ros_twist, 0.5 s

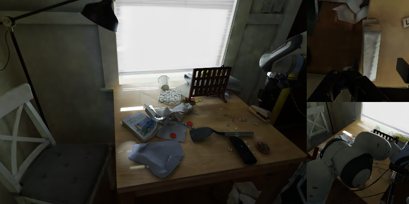R 426 -516 101, 0 2 -100, 45 89 2, 64. Camera 282 607 646, 58 -62 -53, -72 -70 3

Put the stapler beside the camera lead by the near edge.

twist: {linear: {x: -0.002, y: 0.002, z: -0.112}, angular: {x: 0.00, y: 0.00, z: 0.00}}
gripper: {position: 0.064}
